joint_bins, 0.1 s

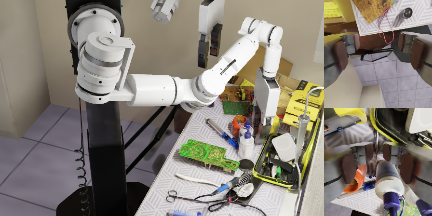R joints 163 -105 30 38 54 -97 -133, 585 -146 20, -2 1 -100, -5 -100 -1, 32. L joints -137 -92 136 -106 -46 133 -33, 463 233 155, 0 0 -100, -64 -77 0, 101. Torso joints 362. Base. Camera 4 -1626 1310, 11 80 -60, 99 -14 0

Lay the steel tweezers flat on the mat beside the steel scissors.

127 128 128 128 128 129 128 80 128 128 128 128 128 128 128 252 128 128 128 128
